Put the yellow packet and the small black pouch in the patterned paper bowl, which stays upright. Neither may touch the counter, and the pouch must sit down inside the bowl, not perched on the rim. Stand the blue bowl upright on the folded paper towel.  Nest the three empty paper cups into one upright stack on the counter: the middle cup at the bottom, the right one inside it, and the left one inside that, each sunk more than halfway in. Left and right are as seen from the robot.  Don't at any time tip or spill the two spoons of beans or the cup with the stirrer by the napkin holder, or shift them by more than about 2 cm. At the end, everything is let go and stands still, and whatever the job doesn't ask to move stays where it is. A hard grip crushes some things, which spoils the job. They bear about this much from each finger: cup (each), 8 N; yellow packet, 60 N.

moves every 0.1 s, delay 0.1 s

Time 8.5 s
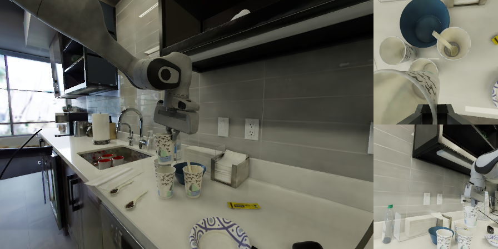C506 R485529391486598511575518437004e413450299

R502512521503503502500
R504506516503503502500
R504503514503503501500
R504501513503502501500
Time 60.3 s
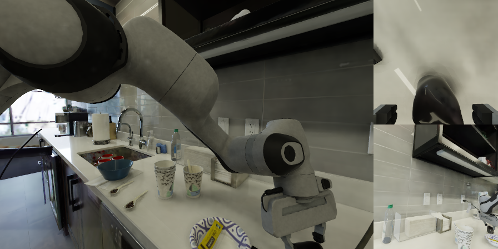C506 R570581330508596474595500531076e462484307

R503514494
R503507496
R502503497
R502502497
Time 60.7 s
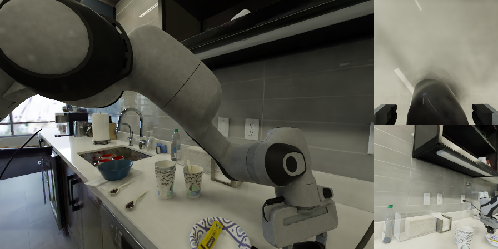C506 R570585329508596474595501531076e463485307

R502502497
R502502497
R502502497
R501503498
R501503499
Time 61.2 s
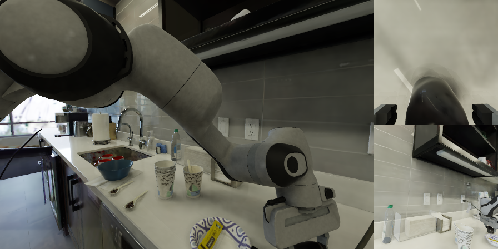C506 R571585328508596475595500531076e463486307

R500503501
R500502502
R500501502
hold
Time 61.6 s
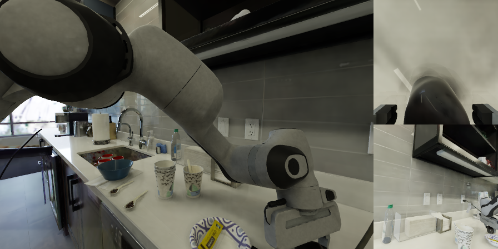C506 R571586328508596475595500531076e464486307

hold
hold
hold
hold
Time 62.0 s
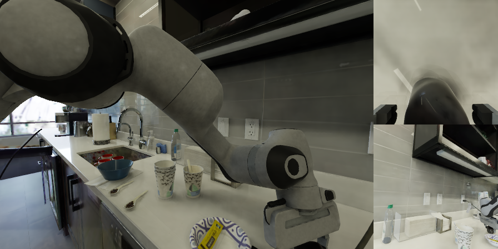C506 R571586328508596475595500532076e464486307

hold
R500499500500499500495
R500500500500500500495
R500500500500500500493
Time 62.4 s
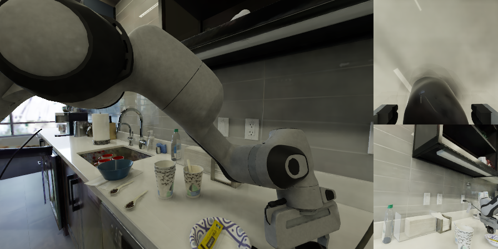C506 R571585328508596475595500532071e464486307

R500500500500500500493
R500500500500500500493
R500500500500500500493
R500500500500500500495
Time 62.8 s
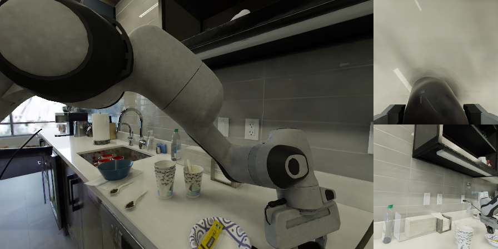C506 R571585328508596475595500532057e464486307

R500500500500500500493
R500500500500500500493
R500500500500500500495
R500500500500500500495
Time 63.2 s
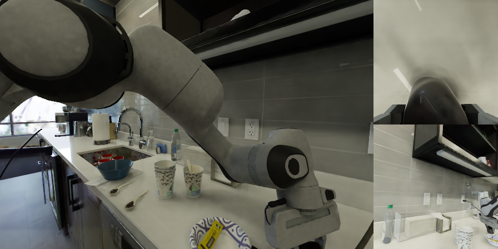C506 R571585328508596475595500532053e464486307

R498486504500500500506
R497472507
R485459511500494500500
R471451512500489501500
R453458510499479501500
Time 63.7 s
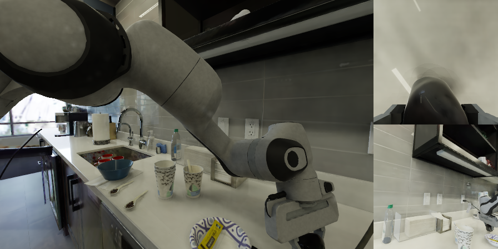C506 R572580331510597476594499535053e462483306

R436470507499470502500
R419483504499467502500
R407491502499467502500
R407495499499472501500
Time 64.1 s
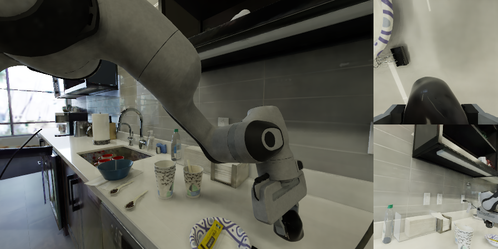C506 R558571336517596480577499564053e451470303

R410495498500476501500
R422495496500480501500
R433495494500482501500
R448495493500486500500
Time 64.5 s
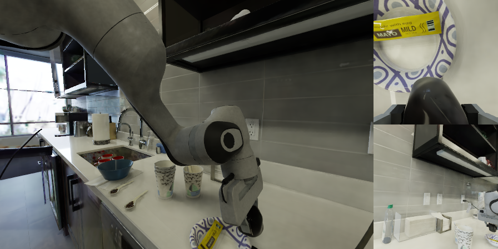C506 R540571338521597484561500579053e440461300

R459496492500489500500
R471497491500494500500
R480498491500497500500
R485498491
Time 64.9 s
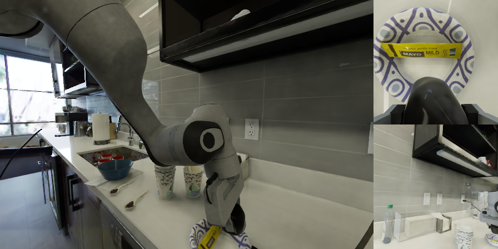C506 R531570338522597486552500586053e434457298

R488499491
R488499491
R488499491
R489498492
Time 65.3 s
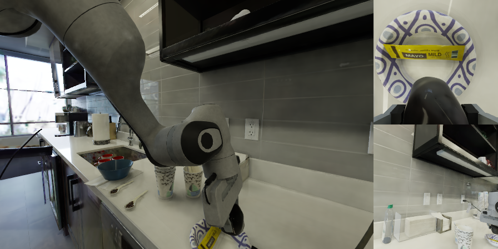C506 R530570338522597487551500586053e433456298

R492497493
R496497496
R499499498
hold
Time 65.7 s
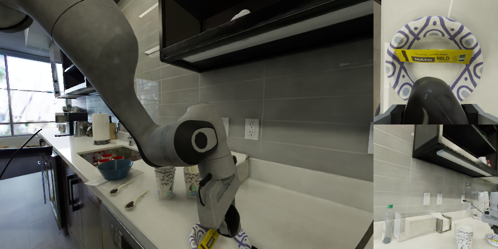C506 R527569336522597487551500586053e431455297

R502502501
R502502501
R502502502
R502502502
R502502502
R502502502
R502502502
R502502502
R503515502
R503529502
R502538503
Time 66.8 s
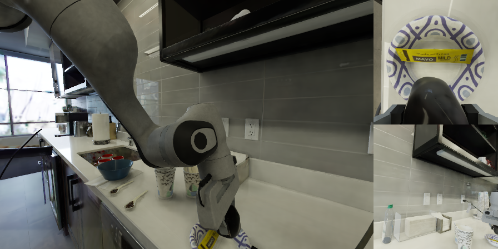C506 R527571336523596487550500587053e432456297

R501542503
R500535504
R500526504
R501513504
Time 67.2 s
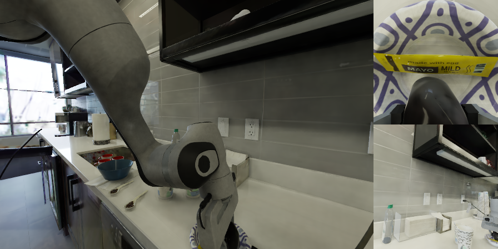C506 R527583336522597487549501587053e438459299

R503503504500503500500
R503498503500503500500
R503498503500503500500
R503499503500503500500
R503499503500503500500
R503499503
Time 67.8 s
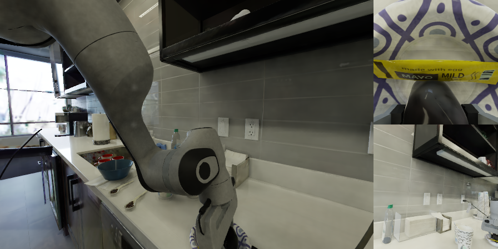C506 R527584336522597487550500587053e439460300

R502500502
hold
hold
hold
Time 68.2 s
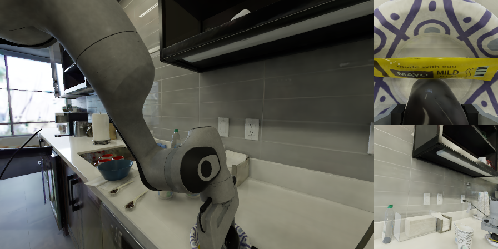C506 R527584337522597486551500586053e439460300

hold
R499500500500500500514
R499499500500500500512
R499499500500500500508
